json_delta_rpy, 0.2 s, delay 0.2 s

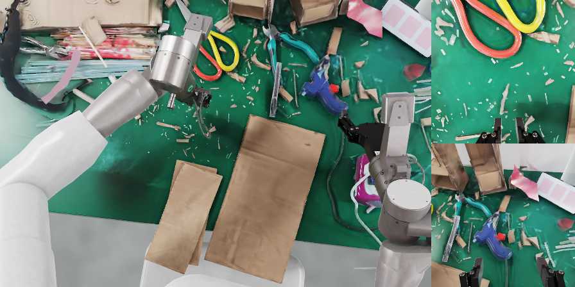R 462 -224 176, 79 14 -59, 17 -99 -1, 70. L 481 116 57, 10 -15 -98, -13 -98 13, 18. Camera 110 18 1125, 26 4 -97, 15 -99 0

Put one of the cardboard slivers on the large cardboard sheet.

{"left": {"position": {"x": 1.5, "y": -1.8, "z": -5.6}, "rotation": {"roll": 2.7, "pitch": 1.9, "yaw": -2.0}, "grip": 0.27}}
